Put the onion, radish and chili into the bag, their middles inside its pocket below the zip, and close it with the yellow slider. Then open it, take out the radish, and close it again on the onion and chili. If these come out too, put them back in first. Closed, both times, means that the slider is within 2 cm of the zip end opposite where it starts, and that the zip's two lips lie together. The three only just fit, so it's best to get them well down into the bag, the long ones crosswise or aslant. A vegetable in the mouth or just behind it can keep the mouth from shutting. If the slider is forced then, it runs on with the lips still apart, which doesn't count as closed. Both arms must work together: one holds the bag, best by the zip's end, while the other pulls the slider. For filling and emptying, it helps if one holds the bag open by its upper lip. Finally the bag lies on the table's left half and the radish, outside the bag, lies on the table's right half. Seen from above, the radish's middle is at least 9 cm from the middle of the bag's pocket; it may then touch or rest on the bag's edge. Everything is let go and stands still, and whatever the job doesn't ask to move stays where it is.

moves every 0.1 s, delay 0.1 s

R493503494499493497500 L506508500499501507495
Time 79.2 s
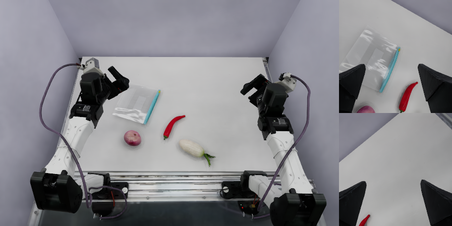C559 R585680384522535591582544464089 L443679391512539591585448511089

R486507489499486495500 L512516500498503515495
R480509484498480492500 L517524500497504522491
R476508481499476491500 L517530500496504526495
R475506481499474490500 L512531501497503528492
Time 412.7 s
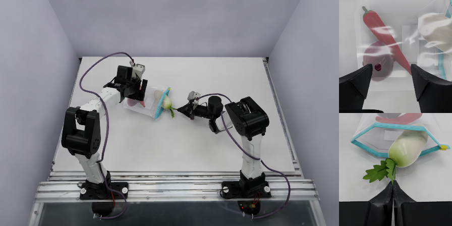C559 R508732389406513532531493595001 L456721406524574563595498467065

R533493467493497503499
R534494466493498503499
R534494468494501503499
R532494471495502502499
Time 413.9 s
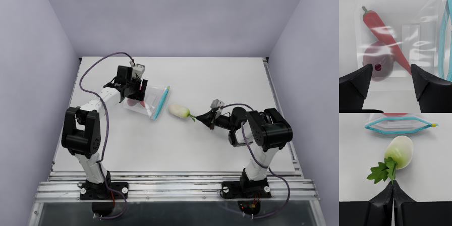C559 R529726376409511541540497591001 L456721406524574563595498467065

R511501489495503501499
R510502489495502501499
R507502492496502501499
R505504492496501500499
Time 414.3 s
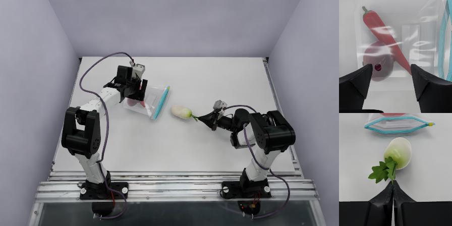C559 R531725376410510543543497590001 L456721407524574563595498467065

R503505492495500500499
R503505492495500500499
R503506492495500500499
R503506493495500500499
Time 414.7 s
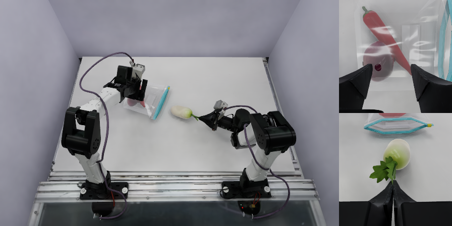C559 R531724375410510543543497590001 L456721407524574563595498467065

R502506494495500500499
R501504496496500500499
R500503497
R499502498
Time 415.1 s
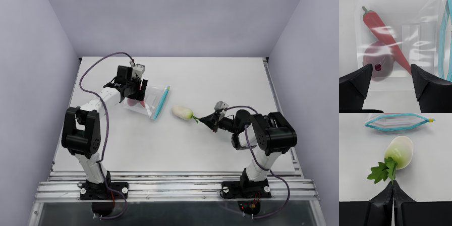C559 R532726374411511544544500590001 L456721407524574563595498467065

hold
hold
hold
R507502497500501500499
R515503495499503499499
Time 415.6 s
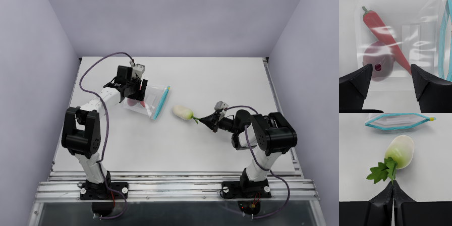C559 R532726373411512544544501590001 L456721407524574563595498467065

R523504493499504499499
R525501494501505498499
R525500495502504498499
R525502495502504497499
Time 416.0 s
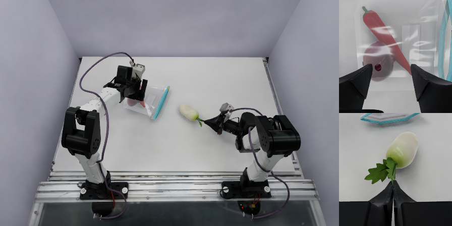C559 R539727372414514549549504587001 L456721407524574563595498467065

R527503498501504497499
R529504499501504497499
R530504501501505497499
R531504501500505497499
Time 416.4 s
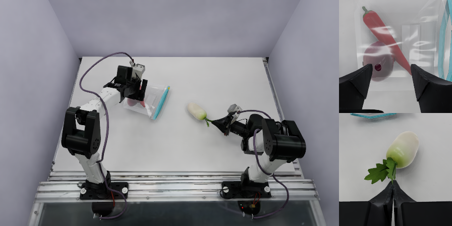C559 R550728372418515556557502582001 L456721407524574563595498467065

R531505502500504497499
R531504503500504497499
R530503506500504497499
R530501509500503497499
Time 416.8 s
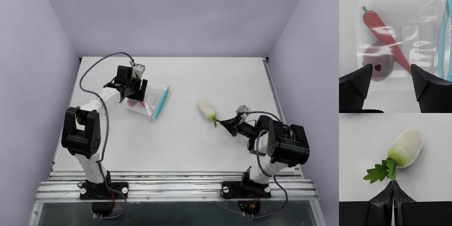C559 R561730372424518562564504577001 L456721407524574563595498467065

R530499513501503497499
R530499514501503497499
R529501513501503497499
R528502512500503498499
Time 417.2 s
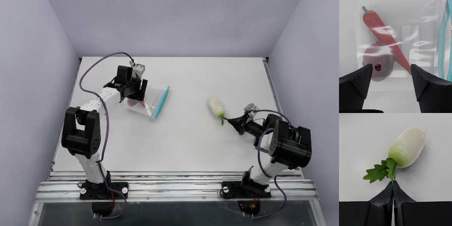C559 R570729376429520567569502573001 L456721407524574563595498467065

R519503509
R517504508500501499499
R514505507
R515503508500500499499
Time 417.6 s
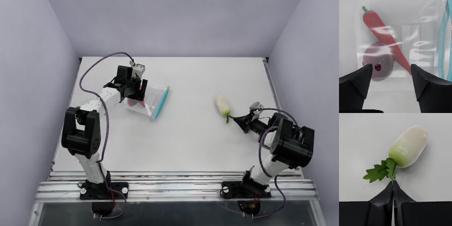C559 R576730378432521570572502570001 L456721407524574563595498467065

R515503508
R512503507501500499499
R510505506
R508504505
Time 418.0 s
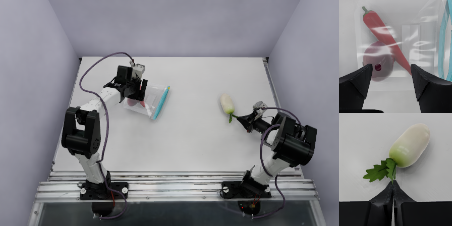C559 R580731379433522571573502568001 L456721407524574563595498467065

R508503506
R509502506502499499499
R509504506
R507504504
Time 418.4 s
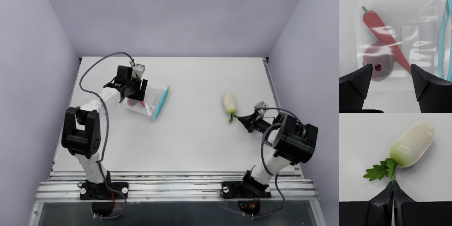C559 R582733380434522572574502568001 L456721407524574563595498467065

R504502504
R502500504
R502500504
R502500504
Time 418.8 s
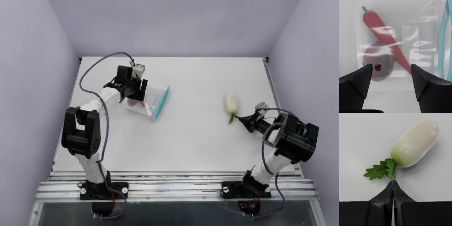C559 R583733380434523572574502567001 L456721407524574563595498467065

R502500504
R501500503
hold
hold
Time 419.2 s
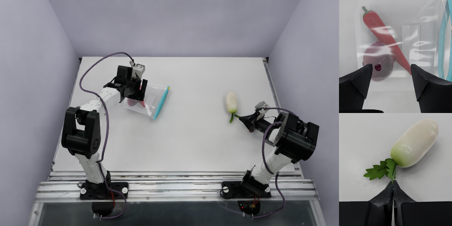C559 R584733381433522571573501568001 L456721407524574563595498467065

hold
hold
R500500500500500501525
R500500500500500500525
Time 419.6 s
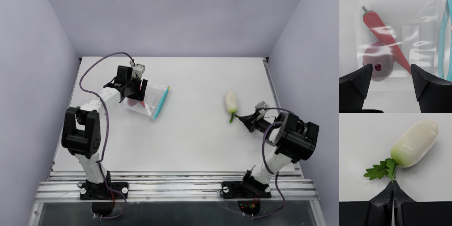C559 R584733381433522571573501569003 L456721407524574563595498467065

R500500500500500500522
hold
hold
hold
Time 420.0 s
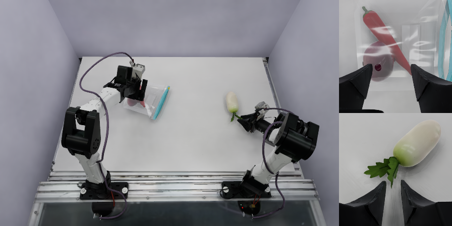C559 R584734381433522571573501569025 L456721407524574563595498467065

hold
R500499501 L500499500
R501498501 L500498499
R503497498 L499493499
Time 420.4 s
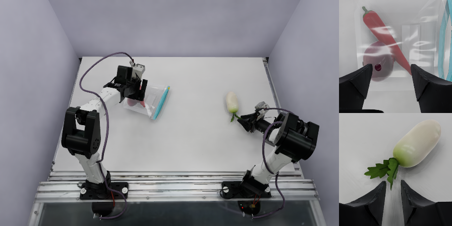C559 R584734381433522571573501569025 L456721407524574563595498467065

R505495496 L499488499
R507490492500500500500 L500482497501500502500
R508485490499500500500 L501477495502501504500
R505478491495499503500 L503473491505501509495
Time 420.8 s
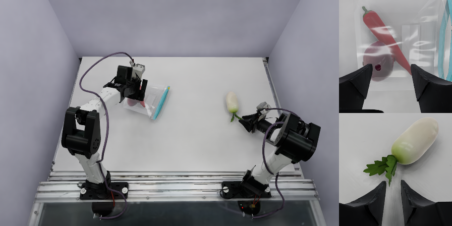C559 R586732380434522572574502568025 L456721406523574563595498467065

R501475492491497505500 L504470486508502515495
R494473495484496510500 L506468483512503520492
R489472495478496513500 L504465483517504523495
R485472493473496515500 L500463486520503525492
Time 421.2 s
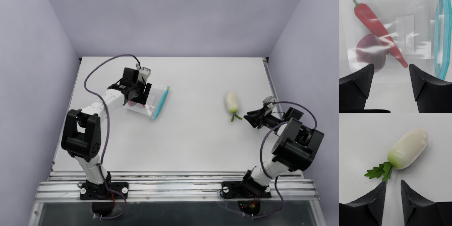C559 R589722382432525569573508568025 L461720399517577562592510462057

R482472492471496516500 L498460491522502526495
R478475492469496516500 L499456495524501526492
R476480492468497516500 L500454497525501525494
R472490496466497516500 L500454497526501524491
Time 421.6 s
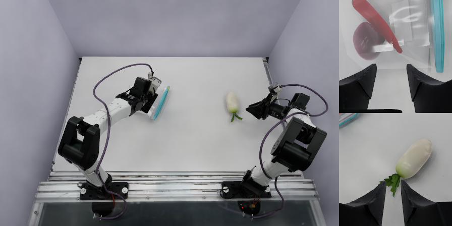C559 R587711384427529562568526568025 L463719392505574567584533457049

R469497499464498516500 L500454497526501524495
R464503506465498515500 L500456496527500523493
R461507511465498514500 L502458494527500523500
R459509516467499513500 L504463492527500522500
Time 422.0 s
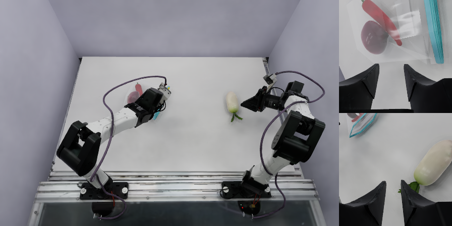C559 R579707386420533550560552561025 L466717386494565576569557456041

R459510520468500513500 L505466491526500521500
R471509514475501509500 L502465498523498514500
R473508518478501508500 L503469497523497513500
R472506522478501508500 L505474494523497514500
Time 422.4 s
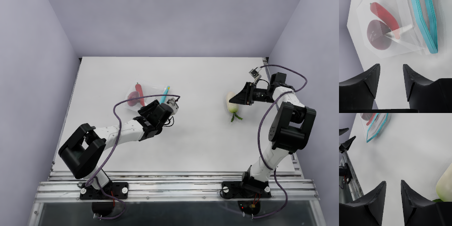C559 R566709391414535537549575545025 L469717380487551585550577461039

R477506519483501505500 L505477495520497511500
R471507520481499506500 L509484490519498513500
R468507520480499507500 L508483491520497513500
R476505519484500506500 L505481493519496510500
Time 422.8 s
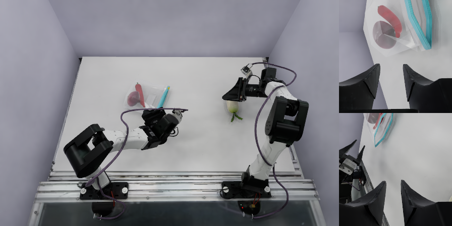C559 R559710397411534531544583533025 L471719376484541590537587467039

R470508518481499507500 L506484492517497509500
R467506519479499509500 L506483494518497507500
R475503519484500507500 L504481497516496504500
R469503519482499509500 L504486497514496503500
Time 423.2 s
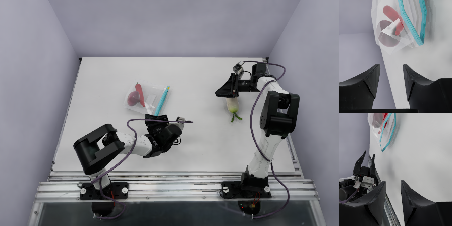C559 R551712403409534525539590519025 L473722373482531593523594473039

R466502518480498511500 L503485499513495500500
R473500517485499509500 L502484500512495498500
R468503517485498509500 L501489500510495497500
R466505516484498509500 L500490502509495496500
